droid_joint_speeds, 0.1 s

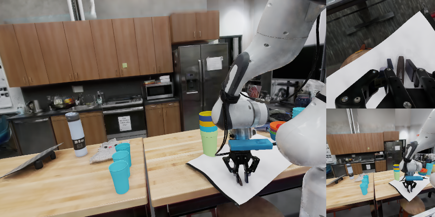R joints -14 -17 21 -171 21 143 11, 255 35 19, -22 9 -97, 39 92 0, 30. Camera -222 447 479, 94 -24 -24, -27 -96 -10

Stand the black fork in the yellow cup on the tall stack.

[0.02, -0.02, 0.00, -0.01, 0.01, -0.01, 0.00, 0.66]
